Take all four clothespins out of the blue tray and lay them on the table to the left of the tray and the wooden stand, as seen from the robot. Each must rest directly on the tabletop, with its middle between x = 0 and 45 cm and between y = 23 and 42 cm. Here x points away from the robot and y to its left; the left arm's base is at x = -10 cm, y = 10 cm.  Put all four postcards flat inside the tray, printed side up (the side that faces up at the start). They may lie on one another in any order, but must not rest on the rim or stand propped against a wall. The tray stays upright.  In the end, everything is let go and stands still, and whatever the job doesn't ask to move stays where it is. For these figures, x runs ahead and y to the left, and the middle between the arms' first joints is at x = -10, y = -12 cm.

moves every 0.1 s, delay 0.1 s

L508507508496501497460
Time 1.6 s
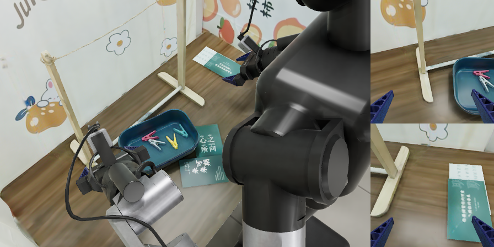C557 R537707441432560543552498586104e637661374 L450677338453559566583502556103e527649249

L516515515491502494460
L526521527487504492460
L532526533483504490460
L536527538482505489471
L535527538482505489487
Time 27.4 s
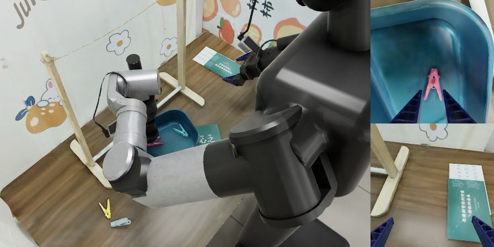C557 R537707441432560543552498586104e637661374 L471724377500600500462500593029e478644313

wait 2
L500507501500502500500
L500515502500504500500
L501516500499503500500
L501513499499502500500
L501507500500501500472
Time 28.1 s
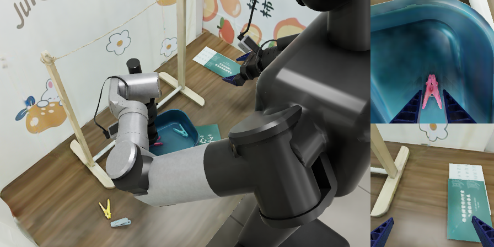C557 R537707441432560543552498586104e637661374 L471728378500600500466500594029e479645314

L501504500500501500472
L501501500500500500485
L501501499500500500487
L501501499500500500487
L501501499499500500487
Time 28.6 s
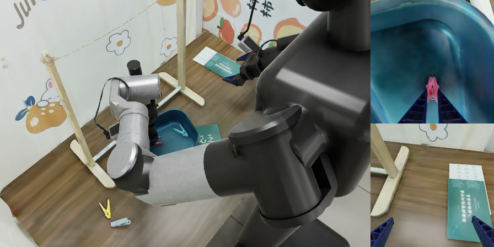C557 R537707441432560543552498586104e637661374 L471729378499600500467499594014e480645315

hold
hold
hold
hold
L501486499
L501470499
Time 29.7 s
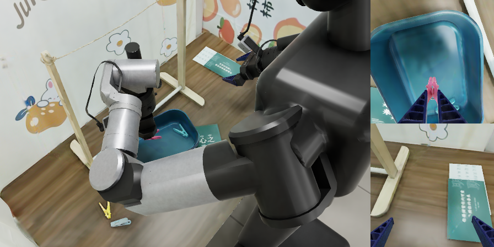C557 R537707441432560543552498586104e637661374 L472709369499600499467501594014e474638304

L509507437e499486434
L510515432e505482432
L507516431
L502517432
L498517433
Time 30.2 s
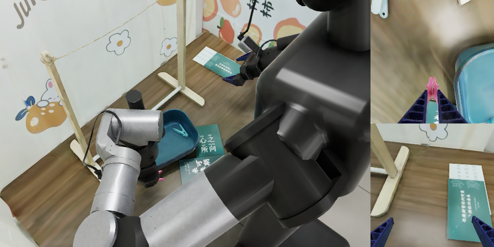C557 R537707441432560543552498586104e637661374 L475714336499600500467500594014e476630273

L492518433
L488519434
L486521442e517478473
L487522449e515489481
L491521467
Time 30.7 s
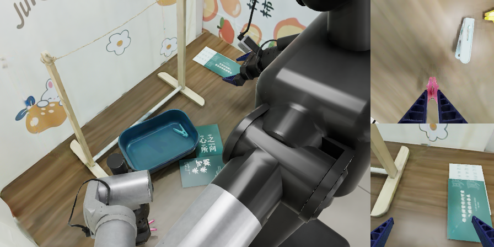C557 R537707441432560543552498586104e637661374 L471724304500600500468500595014e484616253

L494519480
L498511494501500500514
L499504497500500500514
L499500501500500500511
hold
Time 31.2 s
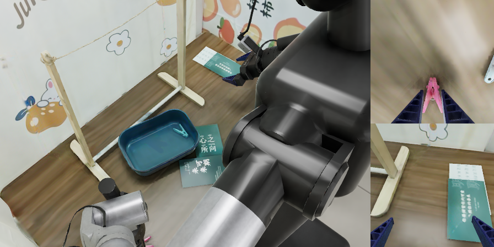C557 R537707441432560543552498586104e637661374 L469731296500600500467500594026e487617251

hold
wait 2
L502489502
L503480504500501500500
L512478516500506500486
L522481527500510500486
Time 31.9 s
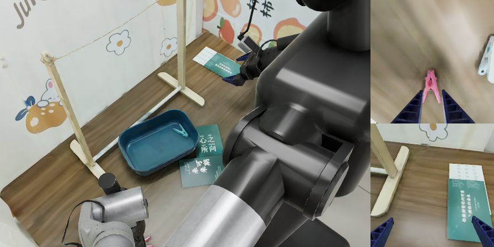C557 R537707441432560543552498586104e637661374 L470726298500600499469501595024e486615251

L532482541501515500492
L538483548501518499500
L538483554502518499500
L534483555502518500500e493546533
L529484559501518500500e491547545
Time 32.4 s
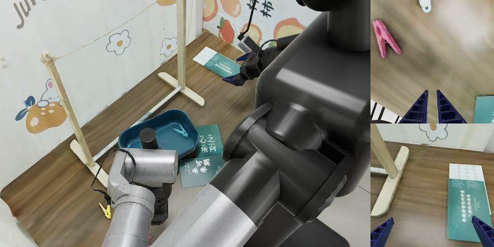C557 R537707441432560543552498586104e637661374 L486717319500600499496501600013e482625260

L523484562501517500500
L512484563501516501500
L507486563501515501500
L501487565501514500500
L497487564500514500500e488490568
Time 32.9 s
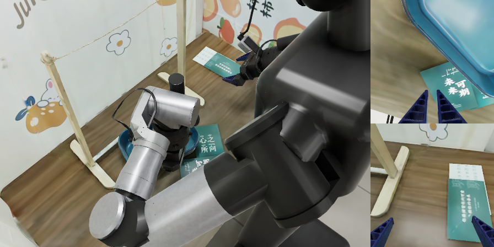C557 R537707441432560543552498586104e637661374 L495709351500600500525500597013e477641290

L494487564500513501500e490481567
L493488564500512501500
L495492558500511501500
L495494551500510501500
L496507536500506500500e506486534
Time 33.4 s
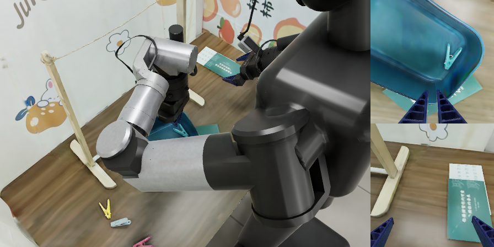C557 R537707441432560543552498586104e637661374 L493704383500600500548500588013e475636320

L497518524500503500500e506491522
L496525508
L499525502
L499516498
L500506499
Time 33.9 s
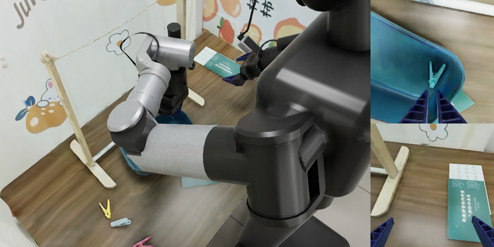C557 R537707441432560543552498586104e637661374 L492713391500600500552500585013e479635330

hold
hold
hold
L500512500
L500523499500499500500
L501532496
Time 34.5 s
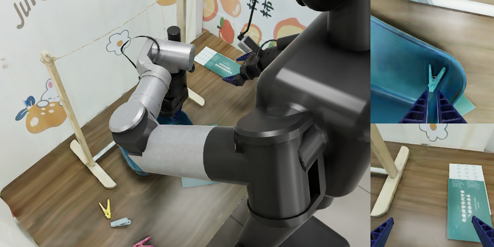C557 R537707441432560543552498586104e637661374 L492716392500600501552499585013e480636330

L500533497
L501527497
L500520498499499500500
L500511499500499500487
L499504499500499500487
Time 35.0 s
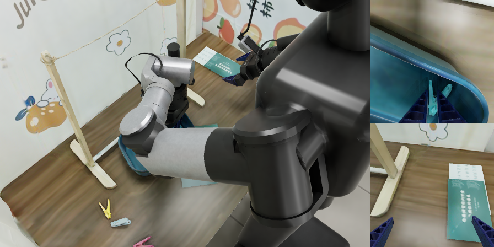C557 R537707441432560543552498586104e637661374 L492729391500600500551500586009e483641330

L499500499
L498499498
L492499494
L487498490
L485499488
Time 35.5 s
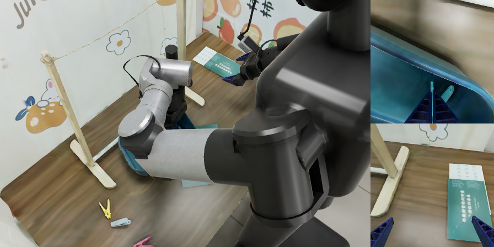C557 R537707441432560543552498586104e637661374 L490729389500600500551500586004e483641329

L487500489
L492501493
L496501497
L500500499500500500514
L500499499500500500510
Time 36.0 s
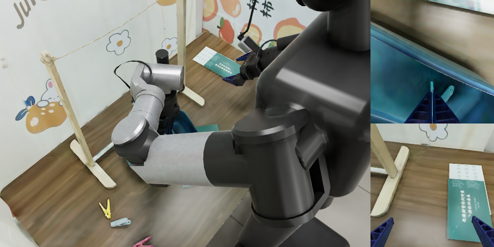C557 R537707441432560543552498586104e637661374 L485730386500600500551500586005e480641325

L500490500500500500507
L499482499
L505482499501506500516
L512487496500513500516e498501494
L517495493500517500509e501504495
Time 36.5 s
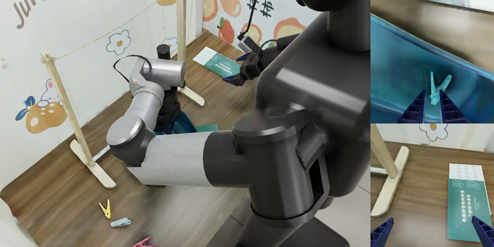C557 R537707441432560543552498586104e637661374 L486724385499600500556500583024e478639324

L519501493500518499500
L511502494500511500500
L504501497
hold
hold
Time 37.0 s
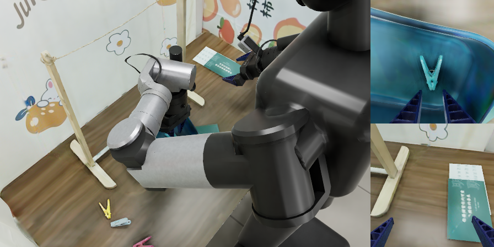C557 R537707441432560543552498586104e637661374 L492724383500600500571500571028e479640322

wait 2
L500508500
L500515500
L500516498
L500512499
L500507500499500500472
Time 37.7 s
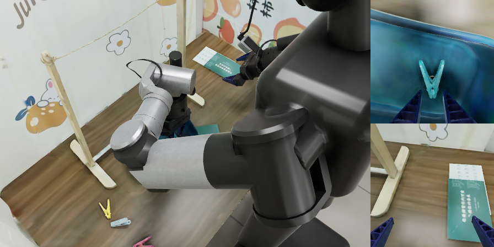C557 R537707441432560543552498586104e637661374 L492729382500600501571500571028e480642323

L500503500499500500472
L500501500500500500485
L500500499500500500488
L500500499500500500488
L500500500500500500488
hold
L500486500
L500472500
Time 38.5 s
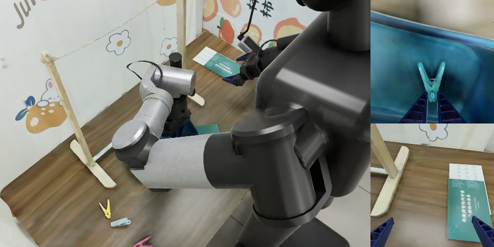C557 R537707441432560543552498586104e637661374 L492729382500600500570501571014e480641323

L498456500
L496449496
L489455483
L484465471
L478484456
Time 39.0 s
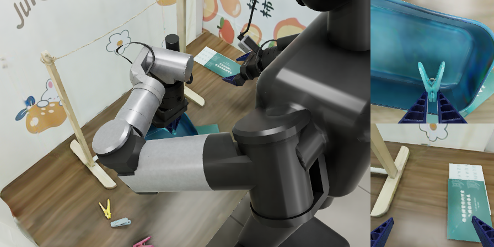C557 R537707441432560543552498586104e637661374 L489709376500600500570501571014e473633315

L475497448
L473506443
L472507445
L469508447
L465509449
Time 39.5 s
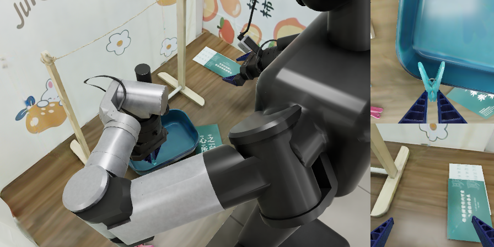C557 R537707441432560543552498586104e637661374 L474709349499600500571500571014e469626289

L460509451
L457509452
L453509456
L451509458e507496482
L450513460e506504489
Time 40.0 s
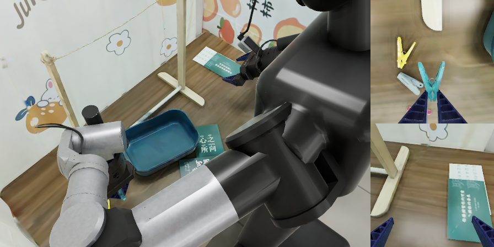C557 R537707441432560543552498586104e637661374 L453714324500600500572500570014e472617271

L452518461
L464527470
L474533479
L488530489
L495523495
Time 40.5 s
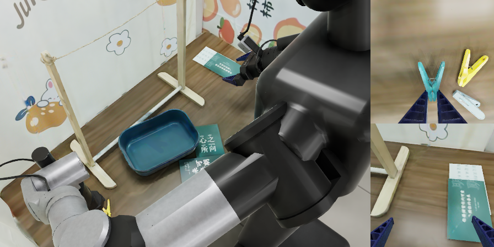C557 R537707441432560543552498586104e637661374 L435726309500600500571500570013e473623271

L499512500500499500515
L500504500500500500515
L498500501500500500512
hold
hold
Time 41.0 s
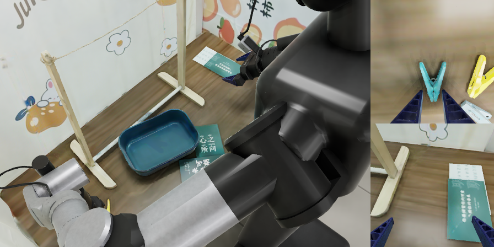C557 R537707441432560543552498586104e637661374 L434731308500600500570500571027e474626273

hold
hold
L505486502500499500540
L510472503500498500540
L528472510501493500540
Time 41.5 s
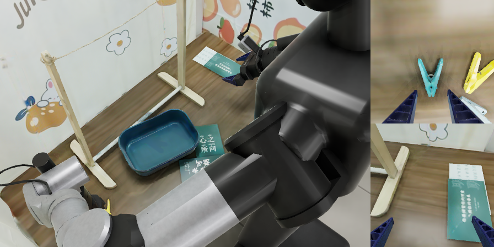C557 R537707441432560543552498586104e637661374 L436727308500600499569500572050e474624271

L547480516501489500540
L562491520501488499532
L566497522501486499516
L568501523501486499500
L568501522501486499500e508521497
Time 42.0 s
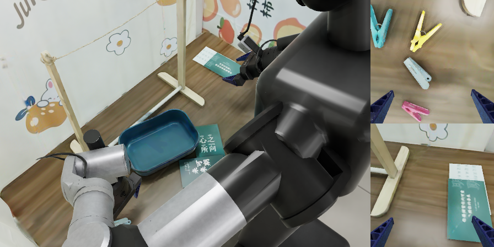C557 R537707441432560543552498586104e637661374 L461720317499600500548500587103e476619265

L568502527501485498500e509532503
L565501531501484498500
L561501535502484499500
L560501538502484500500
L558501541501483500500
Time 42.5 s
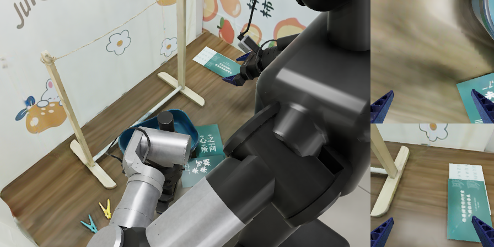C557 R537707441432560543552498586104e637661374 L493721333500600501518499598103e480636271

L557501543501483499500e523550544
L550504540501484499500e524541543
L544507535501486500500
L528512523500491500500
L518516513500495499500
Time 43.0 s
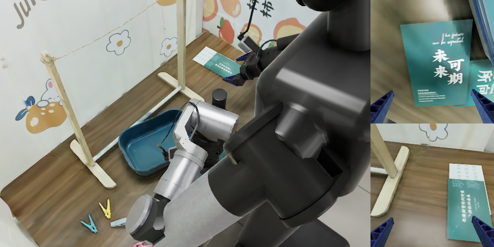C557 R537707441432560543552498586104e637661374 L519724353500600503490497599103e490657290

L506511505500496500500
L504504500e496498504
Le494496503
hold
hold
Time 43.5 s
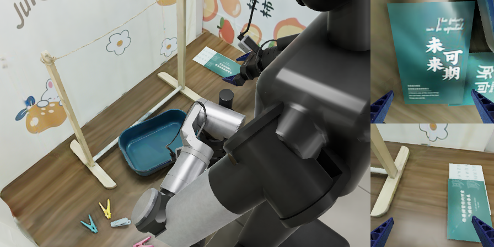C557 R537707441432560543552498586104e637661374 L522727355500600503486497599103e492659294

hold
L500502501
L500504501
L502504502
L502503501e493495507
L502504501e491494507
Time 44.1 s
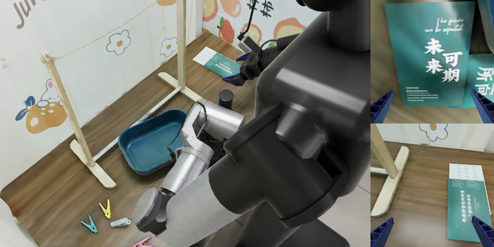C557 R537707441432560543552498586104e637661374 L522728356500600503485497599103e492659294

L498505500
L500505499
L499504499
L500503499e494496505
L500503499e493495506
